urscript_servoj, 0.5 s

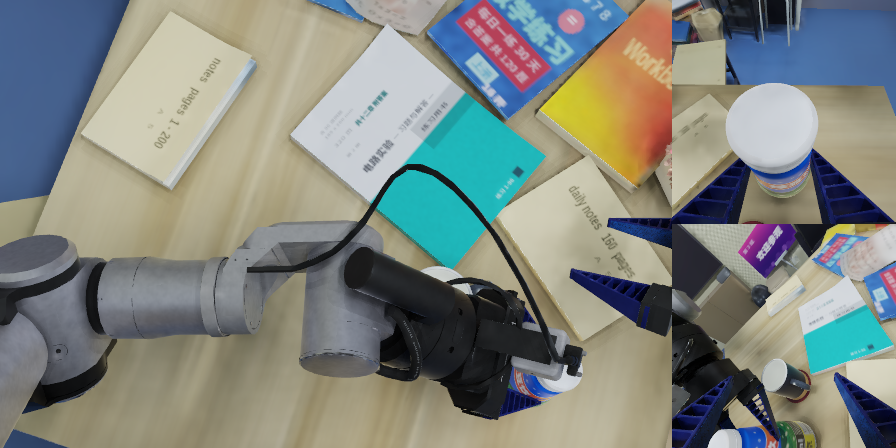R joints -33 -53 5 -68 -115 91 -136, 402 -216 232, 12 91 -41, 74 -35 -58, 103. L joints -47 17 -55 -98 53 52 108, 280 -211 139, 3 -79 -61, -100 -3 0, 55. Camera 179 -21 1010, 21 7 -98, 30 -95 0
servoj([-0.5788, -0.9199, 0.0827, -1.1911, -2.0056, 1.5859, -2.3755]) # right
rq_move(2) # right
servoj([-0.8129, 0.2916, -0.9540, -1.7115, 0.9278, 0.9119, 1.8909]) # left
rq_move(119) # left

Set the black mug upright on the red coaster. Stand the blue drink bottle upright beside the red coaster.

servoj([-0.5807, -0.9279, 0.0953, -1.1905, -2.0109, 1.5798, -2.3776]) # right
rq_move(0) # right
servoj([-0.8329, 0.3058, -0.9939, -1.6931, 0.9394, 0.8663, 1.8782]) # left
rq_move(218) # left
